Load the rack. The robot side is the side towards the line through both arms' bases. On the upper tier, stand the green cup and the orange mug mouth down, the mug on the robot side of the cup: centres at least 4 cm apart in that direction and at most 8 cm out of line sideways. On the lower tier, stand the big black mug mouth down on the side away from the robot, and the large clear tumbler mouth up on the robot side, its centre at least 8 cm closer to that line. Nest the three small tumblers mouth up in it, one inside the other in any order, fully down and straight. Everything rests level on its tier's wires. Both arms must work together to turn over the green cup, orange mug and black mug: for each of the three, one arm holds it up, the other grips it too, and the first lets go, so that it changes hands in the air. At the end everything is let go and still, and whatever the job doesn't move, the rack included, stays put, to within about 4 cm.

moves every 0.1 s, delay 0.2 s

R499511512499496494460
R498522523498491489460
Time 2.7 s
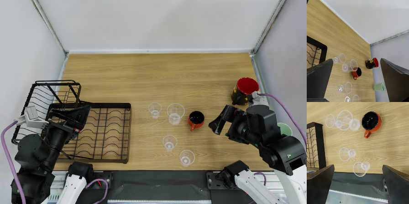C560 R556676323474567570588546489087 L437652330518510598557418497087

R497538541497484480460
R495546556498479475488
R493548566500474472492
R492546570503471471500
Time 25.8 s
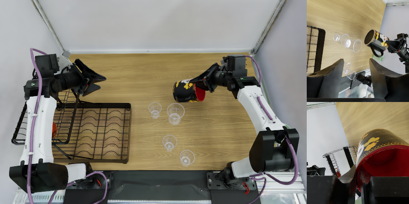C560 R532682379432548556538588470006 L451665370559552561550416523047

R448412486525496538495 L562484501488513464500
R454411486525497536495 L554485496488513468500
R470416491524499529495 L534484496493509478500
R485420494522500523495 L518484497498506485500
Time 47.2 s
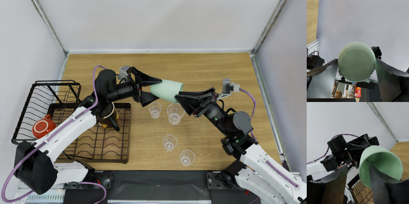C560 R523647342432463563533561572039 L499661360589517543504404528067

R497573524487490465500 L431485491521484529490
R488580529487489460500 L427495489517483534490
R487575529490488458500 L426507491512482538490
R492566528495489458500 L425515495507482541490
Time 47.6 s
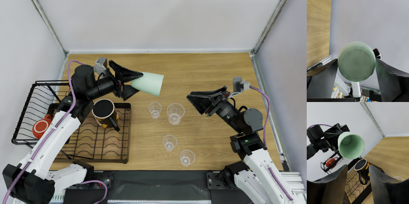C560 R527662349423486563545558568039 L479651361576520562519402508067

R497563529498490457500 L424519497504483542490
R499562529499490457500 L422516499502485544490
R500565529499490456500 L421513499500486544490
R501568529498491456500 L421511496496489545490
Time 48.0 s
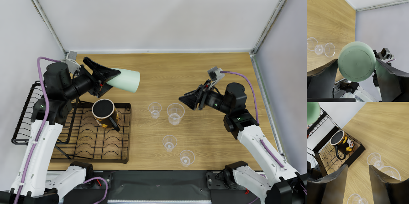C560 R525680360420522555559544568039 L456648362552533579549413504067

R502569528498491455500 L420512492492491545490
R505561526498492458500 L419513482487493545490
R507553524499493462500 L419512473484494545490
R509534513501495473500 L422512460479497544490
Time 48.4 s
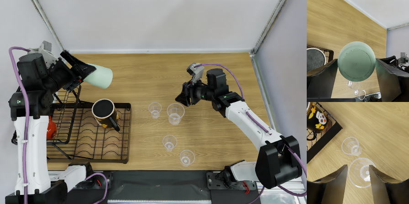C560 R523699371430555546566524571039 L432644365523546586578438512067

R510518505502497482500 L424511452476498542490
R509506498502498490500 L429522467474501536490
R505499498502498494500 L434534486474502530490
R502497498501498496500 L449544508477504520490
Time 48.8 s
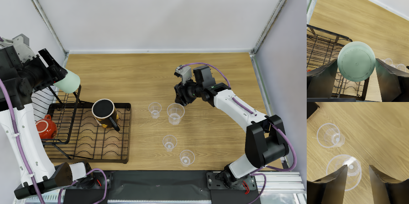C560 R525708375442568544567511573039 L404642358491560579594479527067

R501496498501498497500 L460545522482505513490
R500496498501498498500 L476531516489504508490
R500498498 L487518508494503506490
R500499498 L494507500497502504490
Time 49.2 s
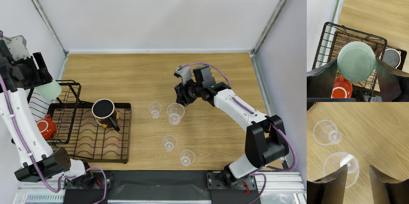C560 R525708375443570543566508574039 L394652363486571569596494526067

L497505496498501503490
R500498500 L498506495498501502490
R499497500 L498506495
R499497501 L499505495
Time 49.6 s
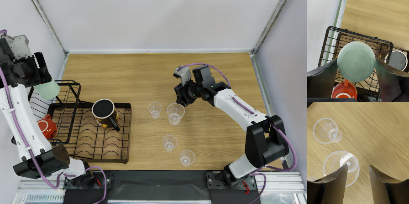C560 R525708374443570543566508575039 L392653364485571569597497525067

R499497501 L500502495
R499497501 L501500496
R500498500 L501500496
hold
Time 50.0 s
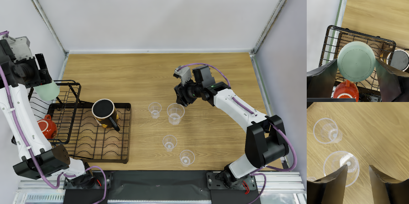C560 R525708374443570543566508575039 L392654364484572568597498524067

hold
hold
hold
hold
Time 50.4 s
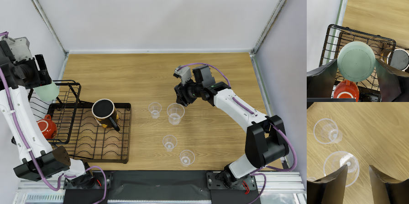C560 R525708374443570543566508575039 L392654363484571568597499524067

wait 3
R499513498 L500501498503499500490
R498525496 L500500495507499501490
R498535496 L499514497505499501490
R499542496 L499521501504500501490
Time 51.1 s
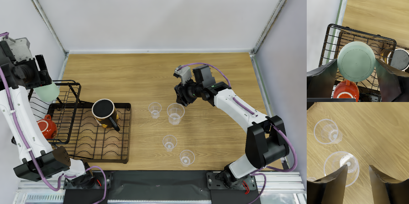C560 R525708374443569544566507575039 L392656362484572567597498525067

R498537499 L500524507504501501490
R498535502 L498526510503501500490
R498529502 L498520511504501501490
R499524500 L499512509505501502490
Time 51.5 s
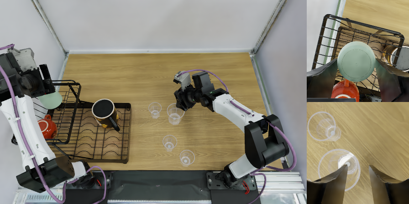C560 R525716373442569544565507575039 L392666360484573566597498526067

R499518500 L499502508506501502490
R499516498 L500497507506501502490
R500517497497501499500 L499495507505501502490
R501518496496501498500 L499497506505501502490
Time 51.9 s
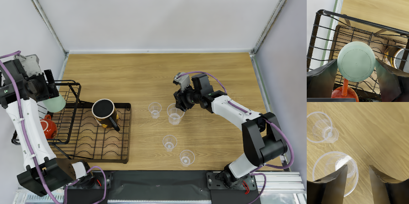C560 R525718374442567545565506576039 L392671361484573567597498526067

R501517495496501498461 L499497506504501501490
R501512497497501499461 L499497507504501501490
R501505499499501499474 L498497507503501501490
R501502500500501499495 L499497507503501501490
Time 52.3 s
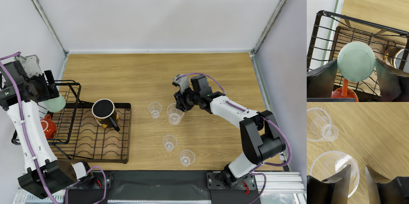C560 R524721373442569543565508575006 L392671361483572568597498526067

R501503499500500499495 L499497507503501501490
R501503499500500499495 L499497507503501501490
R501502499 L499497507503501501490
R501502499 L499497506
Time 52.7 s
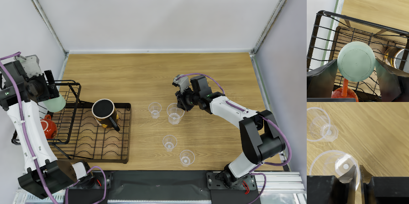C560 R524721373442569544566508575007 L392671361483572568597498526067

R501502499 L499497506502501501521
R501502499 L499497504502500501521
R501502499 L500500500499500500520
R501502499 L502503496
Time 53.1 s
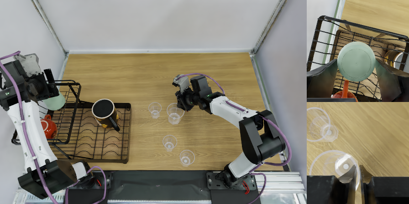C560 R524721373442569544566508575007 L391669363482568572597499525085

R501502499 L503505495496500498500
R501502499 L503505495497500498500
R501502499 L503504495497500499500
R501502499 L503503495
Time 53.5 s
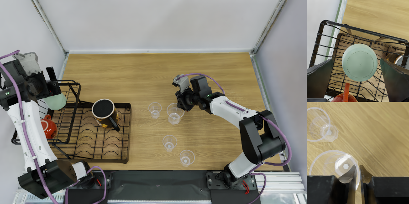C560 R524721373442569544566508575007 L391670364482568571597499525086

R501502499 L502502496
R501486499 L500500497
R501470499
R501447488 L501486493501500500500
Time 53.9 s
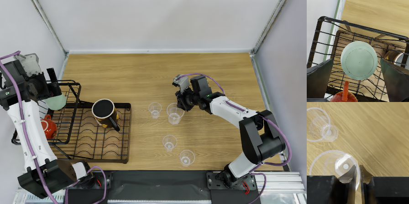C560 R525721373443569544566508575007 L391671362483570570597498525086

R501425478 L503473487503500501500
R497409463503499502495 L506455478510500503500
R494404451504500503495 L507443471516500504500
R477423445502501503495 L510444463522500505500
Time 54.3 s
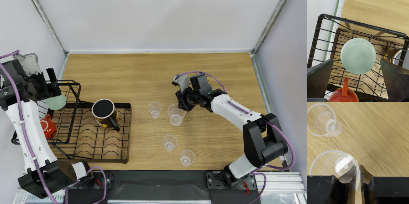C560 R525711369445572542566507575007 L392666360483569570597499525086

R462444444498502502495 L514444461526501506500
R444466455497503501495 L513463475520503504500
R435477467497506501495 L510482491512505502500
R430480480499508502495 L505498507504506499500
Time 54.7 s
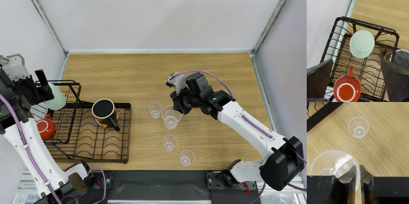C560 R512694351441570540560506580007 L394649346474550583596500530086

R427480487501510503495 L499506513500504498500
R425477489502510505495 L497505511500503498500
R422472490503510506495 L499501508502502499500
R420472490503509507495 L500499506502502500500
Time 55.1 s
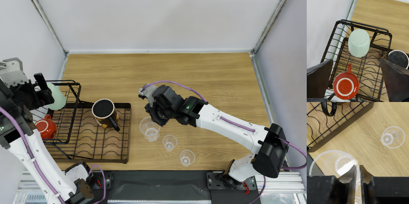C560 R489696341445575537560505580007 L395648346477548584596499527086

R421474490503509507495 L500497503
R424485492502508506495 L500496501
R426493494501508505495 L500497500
R429503498501507505495
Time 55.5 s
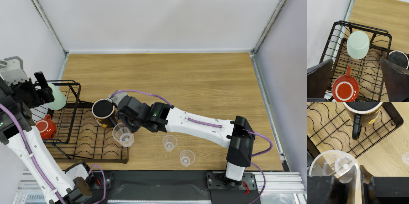C560 R462695335444573539561504579007 L395649348479548585597498525086

R432509501501507504495
R455517503501506504495
R475521505501505505495
R494507506501505505495
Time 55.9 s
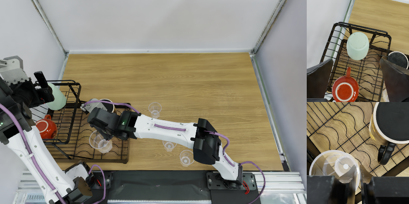C560 R439706332445573540563504578007 L395649349479547586597498524086

R495489510502505507495
R491473511503504510494
R493473509503503509494
R494474509502503508494
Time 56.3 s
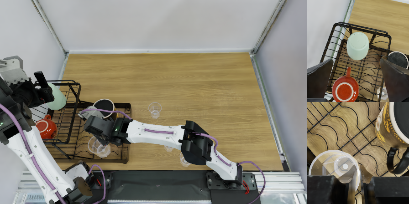C560 R439714331447574541564503577007 L395649349479547586597498525086

R496475508502503507494
R496474508502503507494
R496475506502502506494
R497477505502502505494
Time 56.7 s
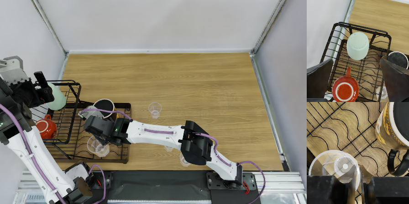C560 R439714332447574542565504576007 L395648348479547586597498525086

R497478503501501505495
R497480502501500504494
R498486501501500503495
R500494501
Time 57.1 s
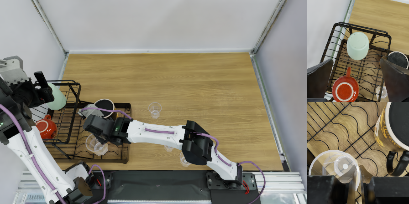C560 R438710332444571543565505575007 L395648348479547586597498525086

R501504500
R502509500
R502509500
R501509500
